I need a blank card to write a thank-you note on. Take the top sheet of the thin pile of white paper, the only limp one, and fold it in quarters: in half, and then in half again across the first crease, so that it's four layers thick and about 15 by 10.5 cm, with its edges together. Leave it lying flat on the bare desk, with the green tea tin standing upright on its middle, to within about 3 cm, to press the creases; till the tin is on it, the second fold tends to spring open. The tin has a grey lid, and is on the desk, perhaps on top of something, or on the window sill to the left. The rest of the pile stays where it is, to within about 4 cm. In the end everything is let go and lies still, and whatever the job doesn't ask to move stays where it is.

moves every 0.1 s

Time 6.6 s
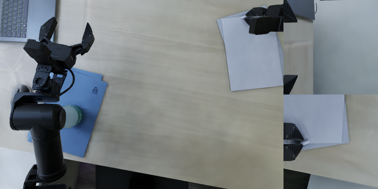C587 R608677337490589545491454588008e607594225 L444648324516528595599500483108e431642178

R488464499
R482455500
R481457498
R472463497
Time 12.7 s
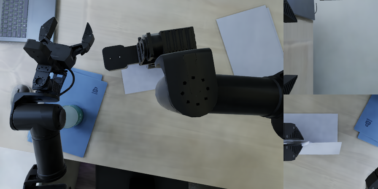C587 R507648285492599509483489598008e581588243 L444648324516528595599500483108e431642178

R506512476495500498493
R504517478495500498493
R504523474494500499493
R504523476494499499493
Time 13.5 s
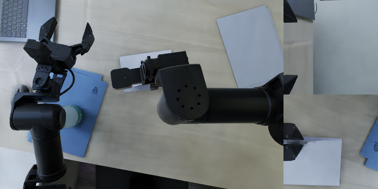C587 R510665269495600494483505598008e583595240 L444648324516528595599500483108e431642178

R502521493496500499493
R502520493496500499493
R501516493497500499493
R500513495497500500493
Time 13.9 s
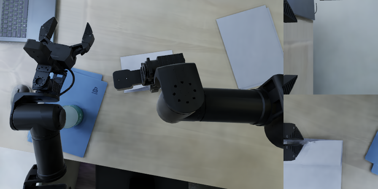C587 R511671267496599490483509598008e583597238 L444648324516528595599500483108e431642178

R499511496
R500510497498500500493
R500509498
R500510498498500499493
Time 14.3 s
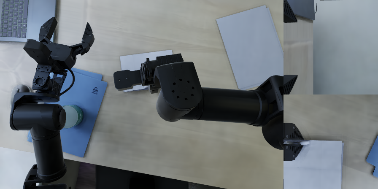C587 R511674267496599488483511598008e582599238 L444648324516528595599500483108e431642178

R500510497
R500508497
R500505498
R500502499
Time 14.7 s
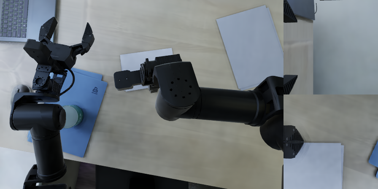C587 R511676266497599487483512598000e582600237 L444648324516528595599500483108e431642178

R500502499
R500500500
hold
hold
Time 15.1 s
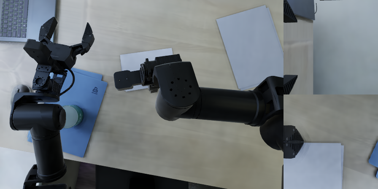C587 R511676266497599487483512598000e582600237 L444648324516528595599500483108e431642178

hold
hold
hold
hold
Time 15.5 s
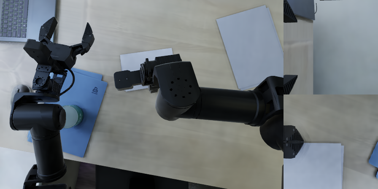C587 R511676266497599487483512598000e582600237 L444648324516528595599500483108e431642178

hold
hold
hold
hold
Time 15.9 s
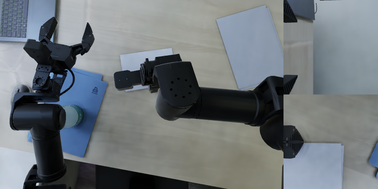C587 R511676266497599487483512598000e582600237 L444648324516528595599500483108e431642178

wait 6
R500489501499506505500 L506503493495497494489
R499477502498511510500 L511506486490495488489
R500481509498513512500 L514504483489494486479e512501495
R501490513498513512500 L511504483489493487484e509501496
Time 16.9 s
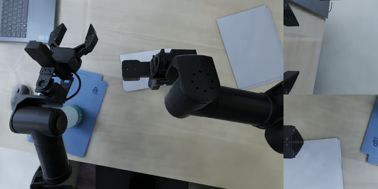C587 R511669269482597486495513599000e587602234 L448651319514539591598482492093e437643177

R503498517497514512500 L513506481489495488478
R503500519497514512500 L515506481489495487484
R504501519497514512500 L514507480487496487477
R503502519497514512500 L514507480487497488483
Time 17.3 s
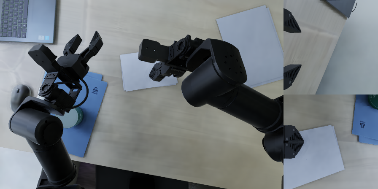C587 R512668277463592488512517598000e590609227 L456655310518552583593463503069e442643177

R504502520497514511500 L513506480487497489473
R503502520497514512500 L515509478485499489480
R502501520497514512500 L516511476484501492471
R503502519497514512500 L516511476484502494479
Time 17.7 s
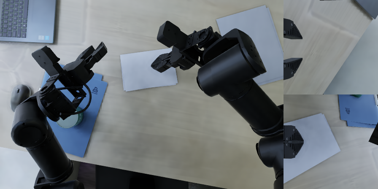C587 R513668286446584494527524593000e590615221 L464658300527567570587452513039e441643181

R502501520497513512500 L519511475483504497480e494498516
R503501520496513512500 L518512475483506500489e495498519
R503502519497514512500 L521513476484508503494
R502503519497514512500 L522515476484508505500
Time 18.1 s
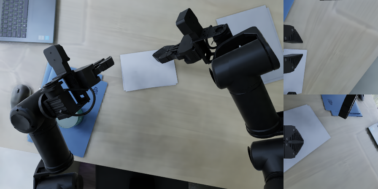C587 R514668295432574503539533586000e587620217 L471663289530582549589457517025e438642187

R499512512497512511500 L522516480485508506500e468495515
R497516507497511509500 L519516484488507506500e446491514
R496518501497509507500 L514515485491506507500
R498510500498504504500 L510509490495504504500
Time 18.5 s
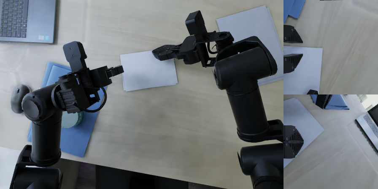C587 R513672298425566510546540579000e583625212 L478669282527590533593466516025e424639193

R499505498 L508507493496503503500e478491511
L507508493495503504500e475489513
L508507493496503504500
L507506494497502503500
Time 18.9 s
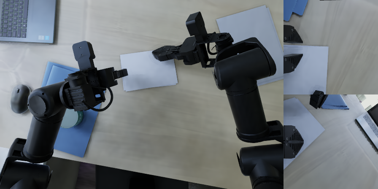C587 R513673298425565510546541579000e583626212 L481672280524593526595471515025e418636197

L505505495497502502500e487492510
L504505496497502502500e486490512
L504505497497502502500
L505505496497502502500
